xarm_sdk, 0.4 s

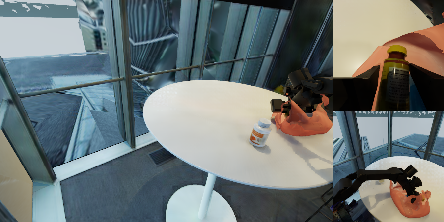R 556 -294 34, 36 -57 -74, -70 -69 19, 48. Camera 293 563 395, 73 -46 -49, -52 -86 4
arm.set_servo_cartesian([555.9, -293.8, 33.9, 165.9, -40.4, -36.6])
arm.set_gripper_position(476)

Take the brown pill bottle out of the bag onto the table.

arm.set_servo_cartesian([554.8, -293.6, 44.1, 166.2, -40.8, -36.6])
arm.set_gripper_position(414)
